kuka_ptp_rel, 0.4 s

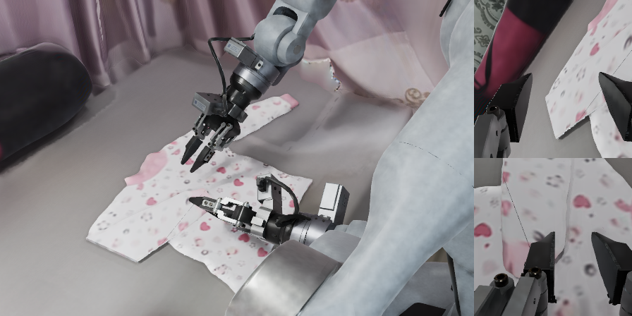R joints 29 73 -112 85 92 12 -3, 501 106 72, 26 71 -65, 94 -35 0, 30. L joints 32 -36 74 -108 -18 19 -77, 408 201 86, 98 -4 -17, -16 -57 -80, 55. Camera 22 733 719, 40 -67 -63, -86 -51 0

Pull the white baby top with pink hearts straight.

R: PTP_REL {A1 -1.62, A2 1.17, A3 0.36, A4 -2.12, A5 -0.09, A6 0.19, A7 -0.14}
L: GRIP(55.6)
